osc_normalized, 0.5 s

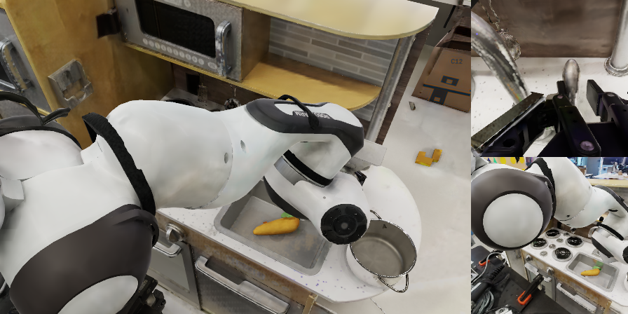R 827 -243 144, 79 28 -54, 23 -96 -16, 27. Camera 220 -361 832, 56 34 -76, 52 -85 0

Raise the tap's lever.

[0.036, 0.018, -0.036, 0.000, 0.000, 0.000, 0.37]
